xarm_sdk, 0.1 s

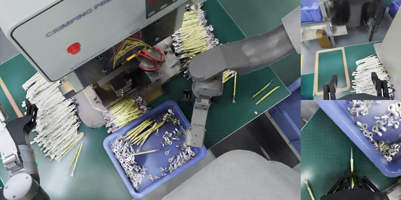R 265 -178 8, -1 1 -100, 68 74 0, 3. L 473 218 146, 82 -14 -55, -16 -99 2, 72. Camera 138 61 1070, 19 -13 -97, -57 -82 0
right.set_servo_cartesian([265.5, -177.8, 7.7, 179.9, -0.5, 137.4])
right.set_gripper_position(40)
left.set_servo_cartesian([473.2, 217.9, 146.3, 177.8, -56.5, -7.3])
left.set_gripper_position(850)

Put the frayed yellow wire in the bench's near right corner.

right.set_gripper_position(0)
